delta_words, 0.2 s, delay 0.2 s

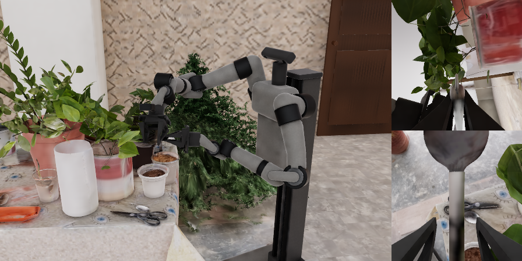R -152 509 1275, -9 71 -70, -97 9 22, 47. L -119 547 1412, -99 -9 -11, -6 97 -23, 11. Base. Camera 764, 0 34 94, 100 0 0

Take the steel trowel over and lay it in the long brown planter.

R down 7 near 7 tipaway 0 close 43 L close 11 B500500500
